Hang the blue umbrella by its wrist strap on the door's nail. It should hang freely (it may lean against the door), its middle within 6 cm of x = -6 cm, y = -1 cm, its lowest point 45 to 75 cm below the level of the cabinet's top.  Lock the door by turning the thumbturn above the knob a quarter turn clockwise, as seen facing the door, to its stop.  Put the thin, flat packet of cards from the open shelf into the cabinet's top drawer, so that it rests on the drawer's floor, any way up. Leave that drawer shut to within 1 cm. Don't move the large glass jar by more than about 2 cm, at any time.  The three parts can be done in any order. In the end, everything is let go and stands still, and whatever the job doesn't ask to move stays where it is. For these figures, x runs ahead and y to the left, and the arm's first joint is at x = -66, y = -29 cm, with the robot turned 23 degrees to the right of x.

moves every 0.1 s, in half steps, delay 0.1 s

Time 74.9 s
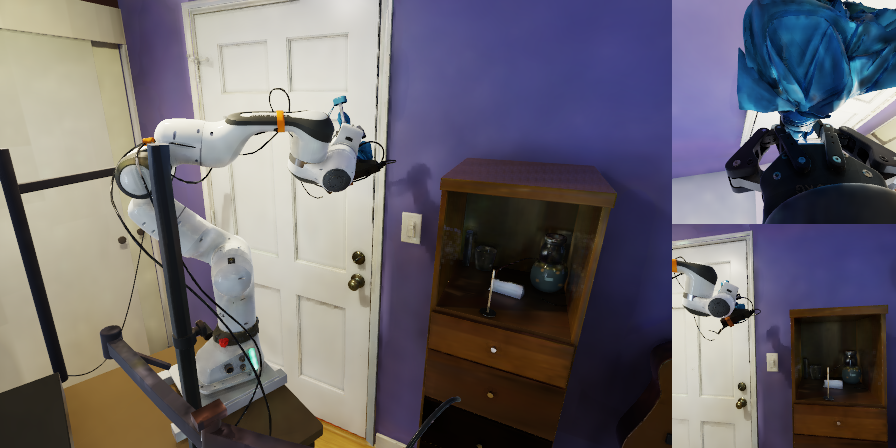C518 R507523564509475596408536518050e384540477

R413532560459472540490
R417532558457474539490
R419530557457472539490
R417528558457470539490
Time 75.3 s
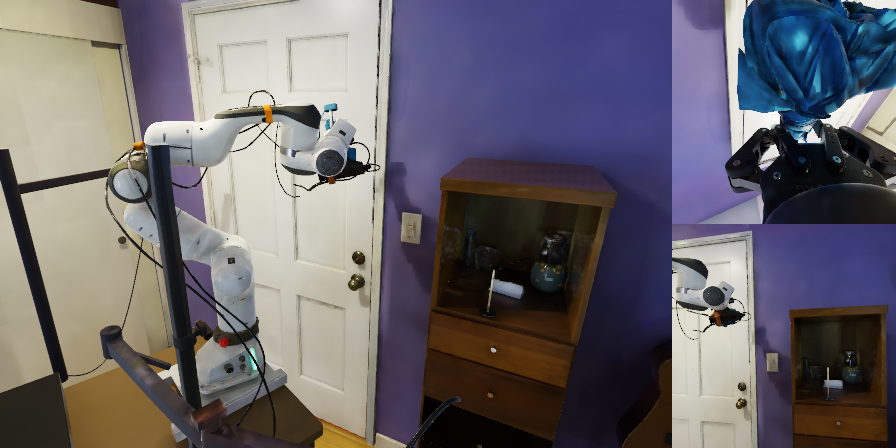C518 R496528570501493600402520502050e380543477

R419526557459470540490
R420528559457470541490
R420528559457470541490
R420528559457470541490
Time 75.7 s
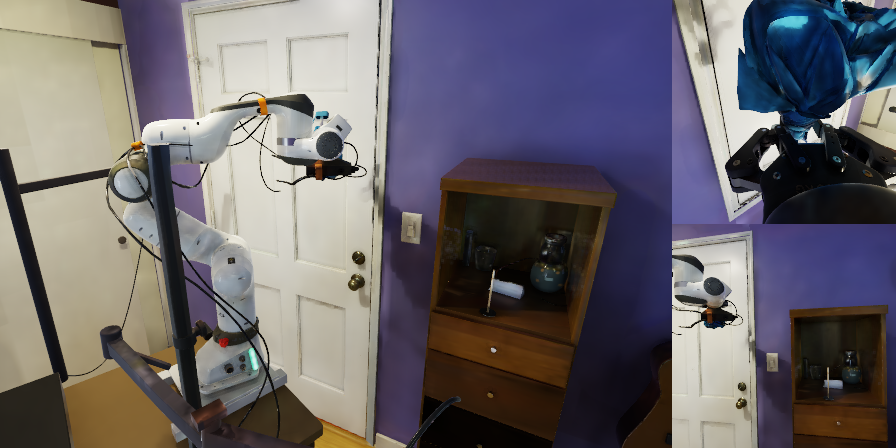C518 R486533576488509599401500488050e379543477

R422528560455470540490
R423530557455470540490
R425530556455470540490
R425528556456470541490
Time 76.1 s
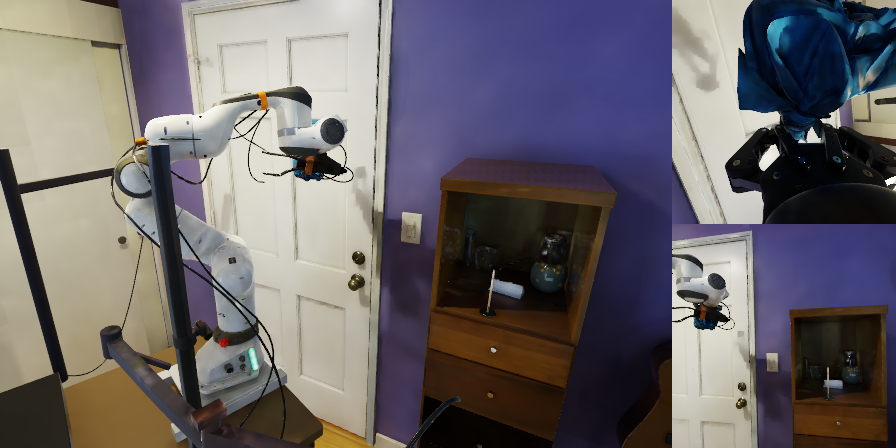C518 R475537582474523594405479478050e382541478

R424528554456470541490
R424528554456470541490
R422530555459470544490
R418530555462470545490
